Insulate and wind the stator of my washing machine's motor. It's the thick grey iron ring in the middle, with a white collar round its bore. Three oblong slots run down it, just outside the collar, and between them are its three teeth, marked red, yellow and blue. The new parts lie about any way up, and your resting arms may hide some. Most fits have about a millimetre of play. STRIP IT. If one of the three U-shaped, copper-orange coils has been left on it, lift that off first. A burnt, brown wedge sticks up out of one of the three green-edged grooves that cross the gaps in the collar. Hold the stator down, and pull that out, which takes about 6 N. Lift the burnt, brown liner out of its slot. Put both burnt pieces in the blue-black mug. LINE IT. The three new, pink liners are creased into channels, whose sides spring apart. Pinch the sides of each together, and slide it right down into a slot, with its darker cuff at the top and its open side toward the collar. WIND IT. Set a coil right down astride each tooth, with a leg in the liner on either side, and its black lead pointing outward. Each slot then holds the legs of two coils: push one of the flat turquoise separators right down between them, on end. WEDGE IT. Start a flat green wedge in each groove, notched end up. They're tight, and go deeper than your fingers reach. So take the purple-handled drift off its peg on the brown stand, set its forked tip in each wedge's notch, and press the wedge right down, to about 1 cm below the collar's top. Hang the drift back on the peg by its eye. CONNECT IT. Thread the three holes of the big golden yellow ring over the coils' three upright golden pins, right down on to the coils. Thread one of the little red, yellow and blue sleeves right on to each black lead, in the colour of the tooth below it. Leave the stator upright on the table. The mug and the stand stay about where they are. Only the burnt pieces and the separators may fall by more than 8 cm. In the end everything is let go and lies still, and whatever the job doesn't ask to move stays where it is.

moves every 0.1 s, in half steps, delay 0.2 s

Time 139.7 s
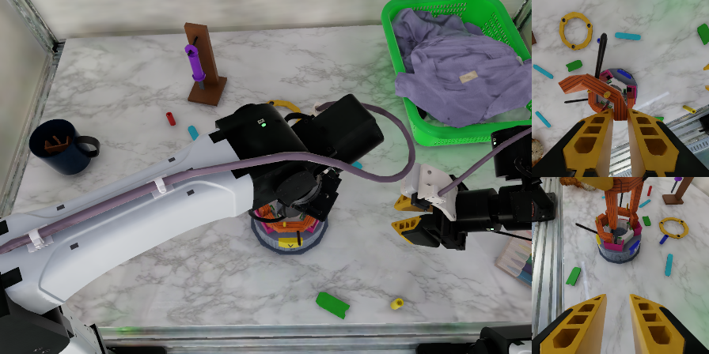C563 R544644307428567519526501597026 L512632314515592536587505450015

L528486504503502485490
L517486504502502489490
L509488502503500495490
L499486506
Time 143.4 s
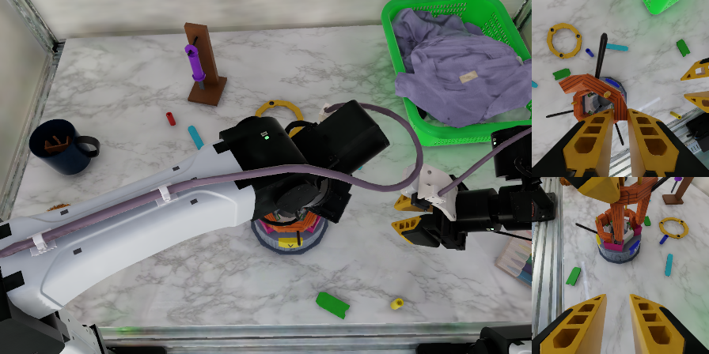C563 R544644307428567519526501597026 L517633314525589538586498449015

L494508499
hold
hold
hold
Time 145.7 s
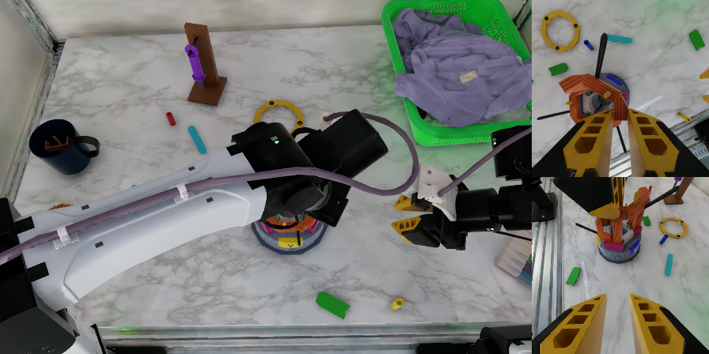C563 R544644307428567519526501597026 L516638314520591536587500451015

L497500497
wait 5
L504506501501500498490
L512514506504502493490
L516528507506502490490
L516538509506502490490
L514540507506502492490
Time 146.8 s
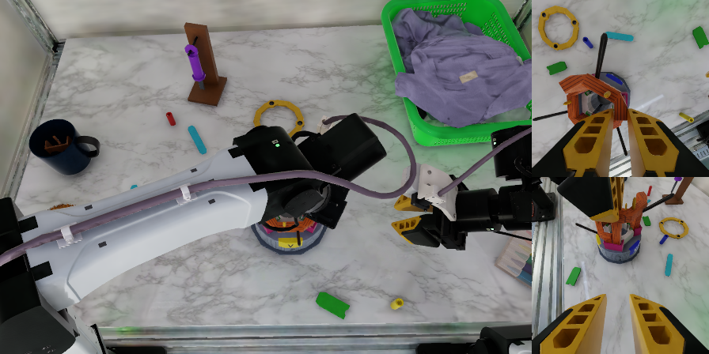C563 R544644307428567519526501597026 L516642314520591535587500451015

L512542506504502493490
L509540504503502495490
L504538501501502498490
L505524503
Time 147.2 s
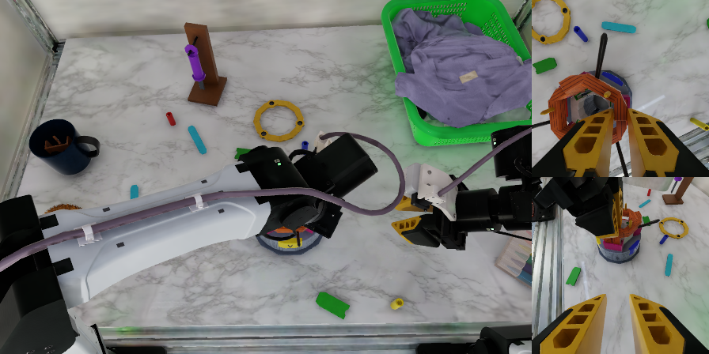C563 R544644307428567519526501597026 L516650313520591536587500450015

L507516503
L502512501
L502512501
L502512501500500500515
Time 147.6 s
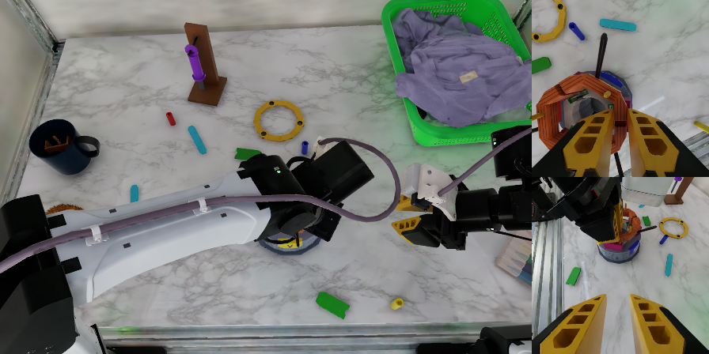C563 R544644307428567519526501597026 L516652314521591537587499450015

L502512500500500500515
L502510501500500500513
L509502504
L510498506
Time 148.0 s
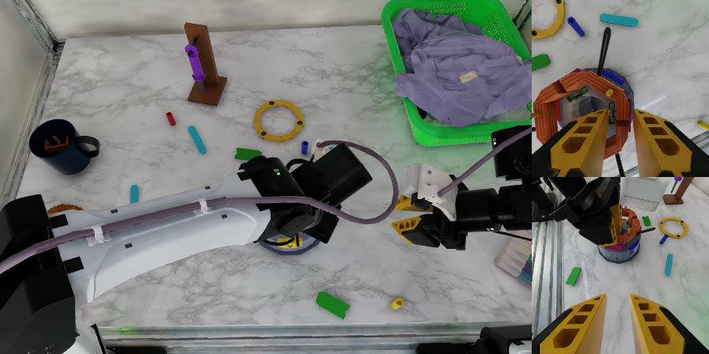C563 R544644307428567519526501597026 L515653313520591536587500450028

L510498506
L507496504
L507496503
L505496503
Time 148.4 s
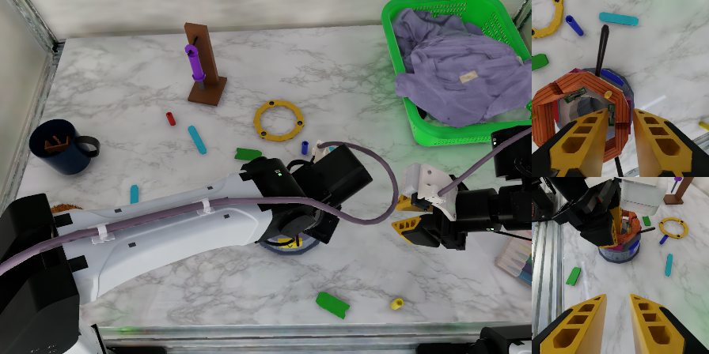C563 R544644307428567519526501597026 L515654313520591536587500450028

L502496501
L502496501
L502496501
L502496501
hold
L502496501
L502496501
L502496501
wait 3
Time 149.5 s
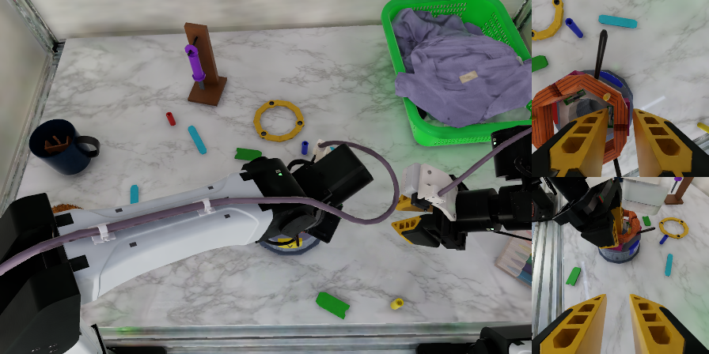C563 R544644307428567519526501597026 L516654314521591536587500450028

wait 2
R498504519504504499500 L492488494499500502500
R497506540506510501500 L487474487497500505500
R492514588513522503500 L477452479494504510500
R489524630518534508500 L466436469493508512500
R485538649519542512500 L438430465480546521500
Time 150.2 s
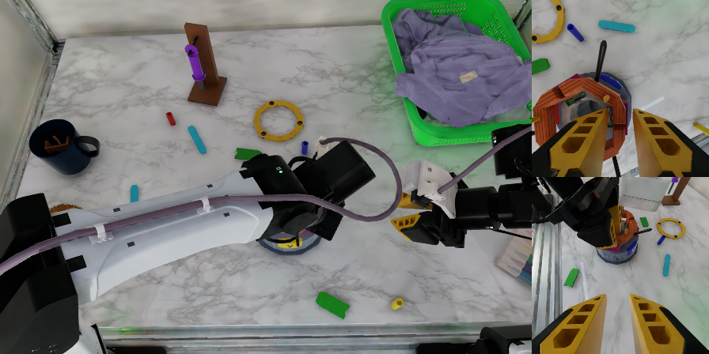C563 R544644311428566522529500596026 L517651314521591536587499450028

R484544652518544514500 L415430462467582526500
R482542650521544518505 L398432475463604519500
R482534650525542521505 L387440483461610509500
R483546623521534518500 L386458477465612492500
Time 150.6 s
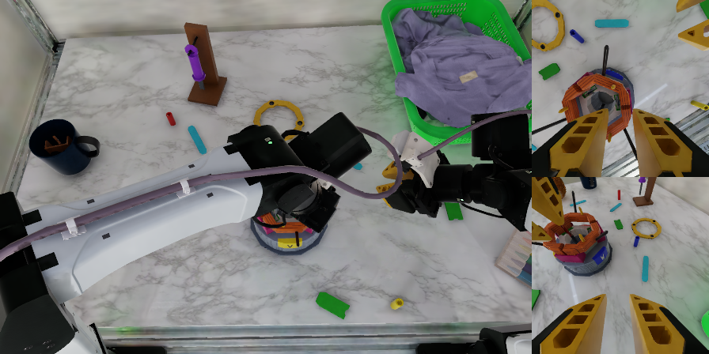C563 R542652331430562537547500588028 L510642315521595522572500431028

R483558596516526515500 L390466470466614479500
R487558558510518508500 L395472473478610460500
R491552531507512504500 L400468478487604444500
R493526516509508502500 L405474481503594432500
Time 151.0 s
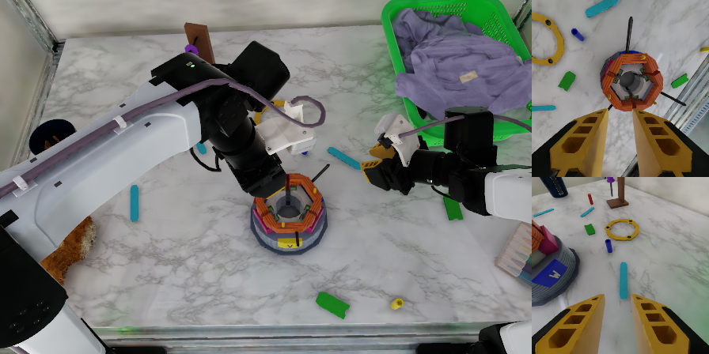C563 R540662344432557546557502582031 L494639321529596500541488409028

R497512513508506500500 L404484475511584425500
R496506509508504498500 L411508469520566428500
R497508505506504499500 L418518476528552428500
R497510503505504497500 L446516471525534441500
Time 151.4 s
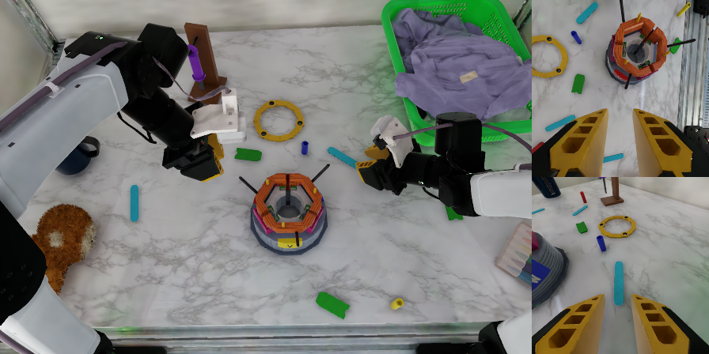C563 R540666346432554549559503580031 L471640327554583487499486401028

R499512502 L470506478524522451500
R498512500 L499492480517516465500
R502508501 L513484476509512475500
L517482476502508481500
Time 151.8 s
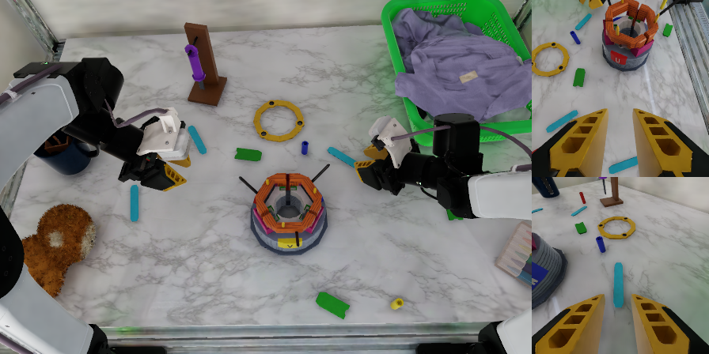C563 R539667346433554550560501580031 L460645326568573488486497401028

L514484474496504484500
L512484473494502485500
L512486473493502487500
L509486475493500489500
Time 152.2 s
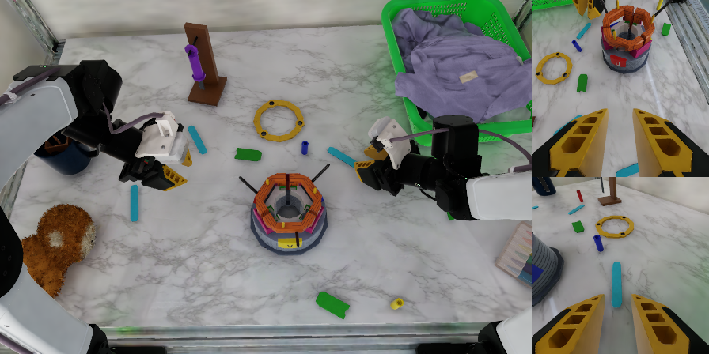C563 R539667347433554551561499579031 L461645326570571489483501402028

L506486482494500493500
L503486485495500495500
L501490487
L500494490
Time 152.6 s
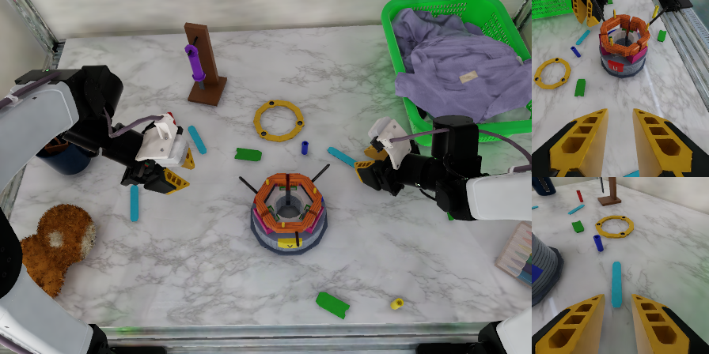C563 R539667347433554551561499579031 L463644325573567488482501402028

L498498492
L499500496
hold
hold
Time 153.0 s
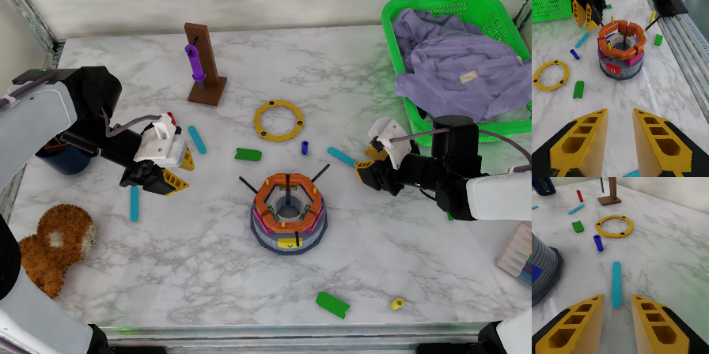C563 R539667347433554551561499579031 L463643323573567486482500402028

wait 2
R496508501500498502500
R493516504502498501500
R491526504
R489526505502498501500
R491516506
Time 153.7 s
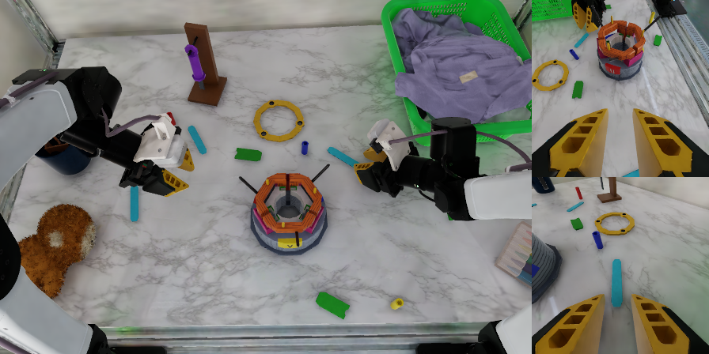C563 R539671346434555550561501579031 L463643323573567486482499402028

R495508505
R498510500
R500510498
R500510498
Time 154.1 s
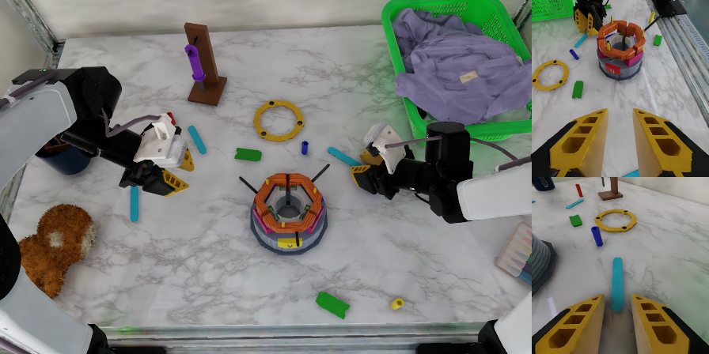C563 R538672347432553551560499580031 L463643323573567486482499402028

R500510498
R499510496
R499510496
R501510496
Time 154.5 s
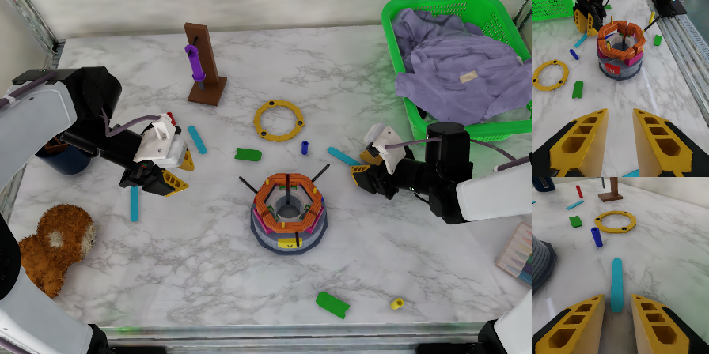C563 R538672347432552552560499580031 L463643323573567486482499402028

R501510496
R501510496493500497500
R503510495493500497500
R503510495493500497500
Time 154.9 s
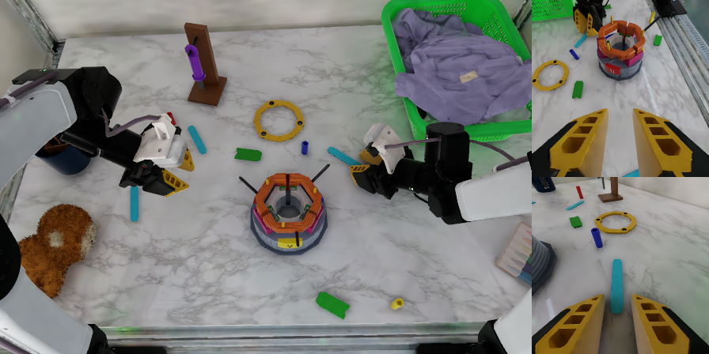C563 R538672348432552552560499580031 L463643323573567486482499402028

R503510495494500499500
R501508496
R501508496
R501508498
R501506498
R501508498
R501506496
R501506498
R501506496
R501506496
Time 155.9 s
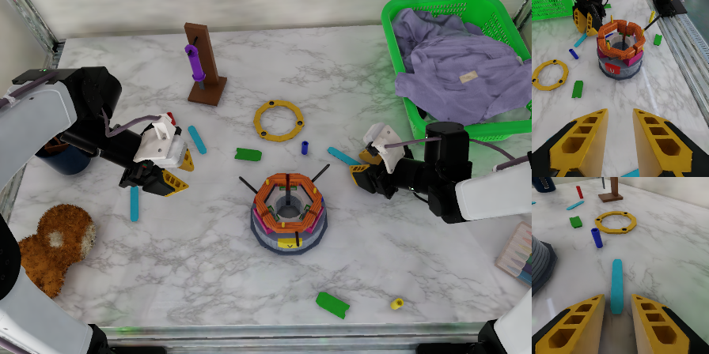C563 R538672348432553551560499580031 L463643323573567486482499402028

R501506498
R501506498
R501506498498500499469
R501506498498500499469
R506506501499504496486
R507504503499504496486
R507504503499504496486
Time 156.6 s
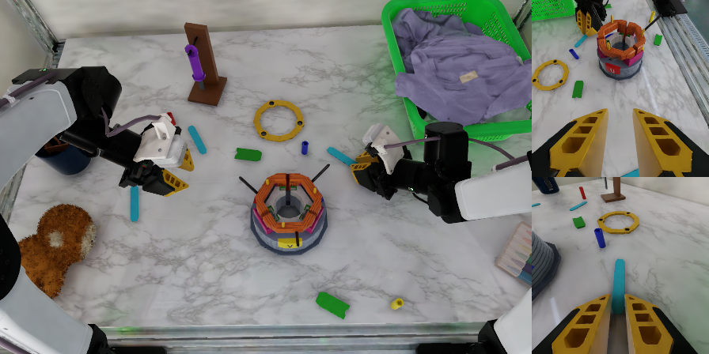C563 R537672347431552550559501581015 L463643323573567486482499402028

R507506503
R507506503
R506506501
R506506501
R507506503
R506506501
R506504501
R507504503
R506506501
R507504503
R507506503
R507504503
R506506501
R505494497497502497490
R506484492493502497490
R506462488491502496490
R505440485489500496490
R506416480491500488490
R506394482495496479490
R509356486509488459490
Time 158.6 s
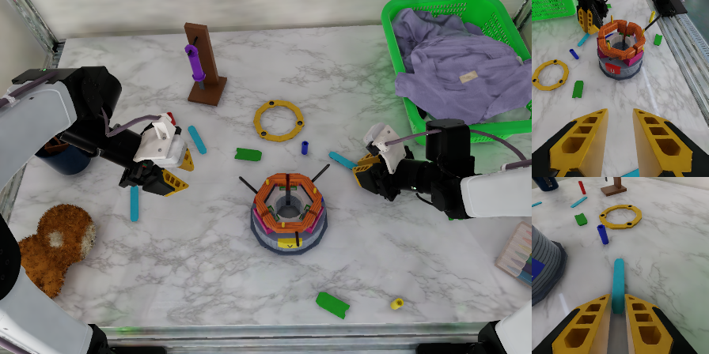C563 R538670342433561543560510580015 L463643323573567486482499402028

R512328491518480444490
R512316483518472438490
R517322469513468433490
R514346462513464431490
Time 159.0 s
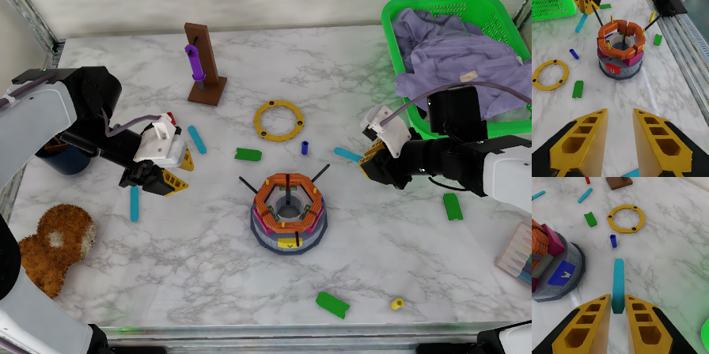C563 R538653341444574538556500583015 L463643323573567486482499402028

R508358463517458432490
R496400458519448432490
R487438460519440430490
R479476454518432426490
